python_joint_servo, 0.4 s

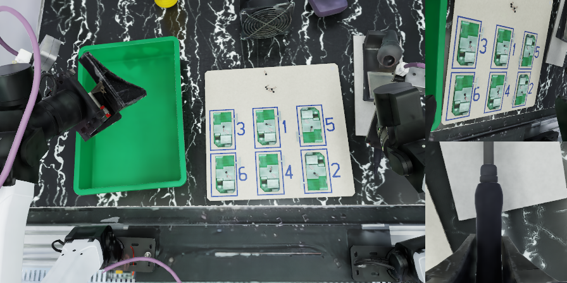R joints 17 69 36 -23 21 25, 274 -269 81, 62 -19 -76, -25 -97 4, 17. L joints 4 56 60 -47 28 -36, 258 228 257, 68 -41 -61, 19 -71 68, 87. Camera 3 11 850, 29 9 -95, 4 -100 -8
right.servo_j([0.304, 1.201, 0.632, -0.401, 0.370, 0.428])
right.gripper.move(0.017)
left.servo_j([0.077, 0.985, 1.050, -0.826, 0.485, -0.628])
left.gripper.move(0.087)

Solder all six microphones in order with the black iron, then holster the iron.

right.servo_j([0.220, 1.240, 0.667, -0.301, 0.284, 0.323])
right.gripper.move(0.001)
left.gripper.move(0.088)
